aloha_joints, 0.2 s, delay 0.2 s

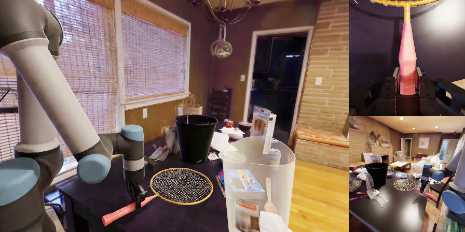R joints -212 -84 151 -157 -90 -28, 327 -43 65, 2 0 -100, -6 -100 0, 24. Camera -6 -563 545, 70 68 -22, 70 -71 2
[-3.698, -1.474, 2.635, -2.747, -1.562, -0.494, 0.28]

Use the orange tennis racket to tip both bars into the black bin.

[-3.701, -1.298, 2.660, -2.949, -1.563, -0.493, 0.00]
